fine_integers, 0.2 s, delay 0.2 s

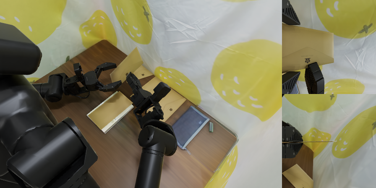R 415 -48 174, 41 91 -10, 61 -36 -71, 2. L 415 16 144, 87 -50 7, -50 -87 0, 104. Camera 57 -451 838, 40 38 -84, 68 -73 -1
41493,-4814,17382,-17295,-3092,-8941,190,41535,1557,14392,18591,-4991,19868,10399

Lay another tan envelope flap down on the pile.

41183,-4887,17306,-17235,-3770,-9198,0,40882,1934,14506,18612,-5003,19855,10780
